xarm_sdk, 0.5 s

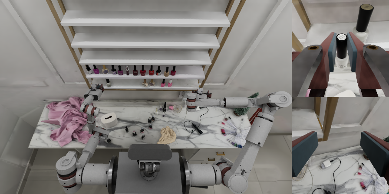R 527 -379 466, 72 -49 -49, -39 -87 30, 59. L 568 333 466, 86 -2 -52, -3 -100 -1, 14. Camera -114 18 1359, 55 0 -83, 0 -100 1
right.set_servo_cartesian([527.3, -378.6, 465.7, 148.9, -54.9, 2.3])
right.set_gripper_position(645)
left.set_servo_cartesian([568.3, 333.4, 466.2, -178.8, -58.9, -2.8])
left.set_gripper_position(155)

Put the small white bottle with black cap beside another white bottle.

right.set_servo_cartesian([527.3, -378.7, 465.8, 149.0, -54.9, 2.2])
right.set_gripper_position(648)
left.set_servo_cartesian([573.5, 337.8, 478.8, -179.7, -59.9, -0.6])
left.set_gripper_position(0)
